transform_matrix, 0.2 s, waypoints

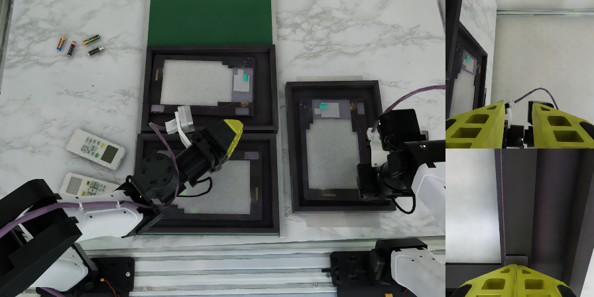R 162 -298 36, 3 0 -100, -2 -100 0, 0. L 259 -19 164, 63 -78 -3, 1 -2 100, 20. Camera -1 -2 856, 30 2 -95, -2 -100 -3
right matrix: 0.999 -0.018 0.030 0.162 -0.018 -1.000 -0.005 -0.298 0.030 0.004 -1.000 0.036; gripper: 0.000
left matrix: 0.776 0.014 0.630 0.259 0.630 -0.023 -0.776 -0.019 0.004 1.000 -0.026 0.164; gripper: 0.020

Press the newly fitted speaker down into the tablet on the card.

right matrix: 0.999 -0.015 0.049 0.162 -0.015 -1.000 -0.005 -0.301 0.049 0.005 -0.999 0.070; gripper: 0.028
left matrix: 0.776 0.011 0.630 0.259 0.630 -0.023 -0.776 -0.019 0.006 1.000 -0.025 0.164
